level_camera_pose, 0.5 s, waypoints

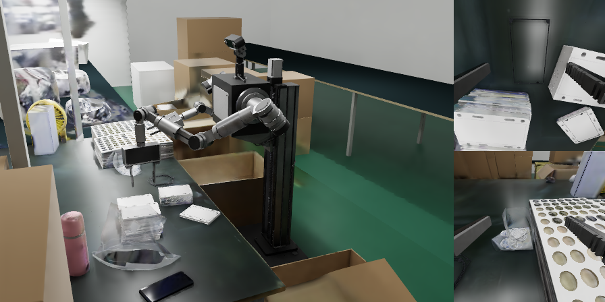R -413 675 2164, -89 33 -31, -33 -1 94, 92. L -373 769 1703, -1 100 0, 89 1 45, 92. Base. Camera 868, 0 34 94, 100 0 0
R397669791411533469467499594092 L407692676499600500589501545092 B500500500

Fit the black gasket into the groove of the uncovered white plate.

L406714678500600500590500543092
